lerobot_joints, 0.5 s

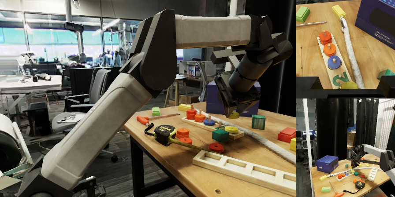R joints -10 136 139 -73 -44 -72, 524 -5 69, 36 64 -68, 91 -39 13, 33. Camera 14 -326 234, 54 82 -20, 83 -55 -2
{"j1.pos": -10.1, "j2.pos": 136.5, "j3.pos": 139.1, "j4.pos": -72.8, "j5.pos": -43.7, "j6.pos": -72.2, "grip.pos": 44}

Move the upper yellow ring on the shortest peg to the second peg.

{"j1.pos": -6.7, "j2.pos": 128.8, "j3.pos": 125.0, "j4.pos": -64.1, "j5.pos": -42.8, "j6.pos": -75.4, "grip.pos": 24}
